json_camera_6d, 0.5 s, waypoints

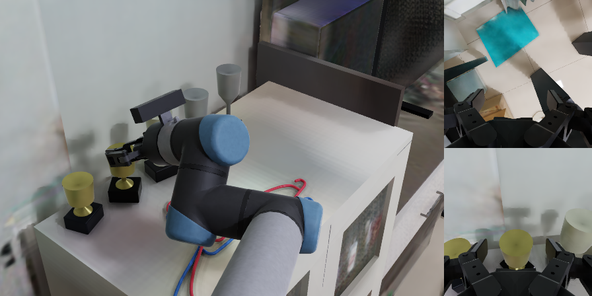R -171 -4 1042, -62 3 78, 71 -39 58, 78. L -515 616 366, 1 82 57, 91 -24 33, 85. Camera 724, 0 -82 -57
{"right": {"position": [-0.171, -0.004, 1.042], "rotation": [-0.324, -0.920, -0.220, 0.714, -0.391, 0.581], "gripper": 0.078}, "left": {"position": [-0.515, 0.616, 0.366], "rotation": [-0.406, -0.520, 0.751, 0.914, -0.236, 0.330], "gripper": 0.085}}

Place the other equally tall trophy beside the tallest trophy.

{"right": {"position": [-0.100, -0.015, 0.958], "rotation": [-0.309, -0.949, 0.061, 0.882, -0.262, 0.392], "gripper": 0.078}, "left": {"position": [-0.515, 0.616, 0.366], "rotation": [-0.406, -0.520, 0.751, 0.914, -0.236, 0.330], "gripper": 0.085}}
